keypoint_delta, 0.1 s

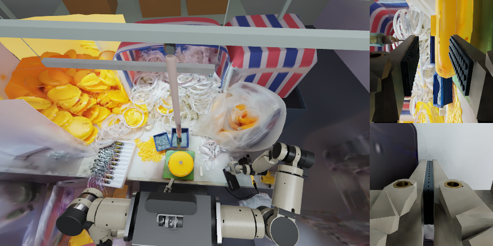R 318 1199 282, -8 96 28, -25 -29 92, 0. L -94 1159 175, 41 -2 91, 1 100 1, 26. Camera 1219, 0 88 48, 100 0 0

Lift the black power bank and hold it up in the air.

R501499495502501496502502496 L500500500500496500500505501
